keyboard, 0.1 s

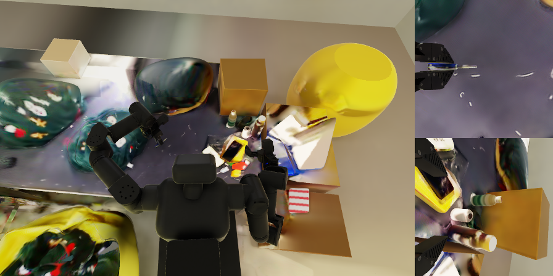R 305 1116 543, -22 59 78, 96 -2 28, 108. L -295 1230 595, 0 100 -1, 70 -1 -72, 13. Camera 1308, 2 89 46, 100 -2 0

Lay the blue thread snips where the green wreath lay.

L> d9 f1 w13 x13
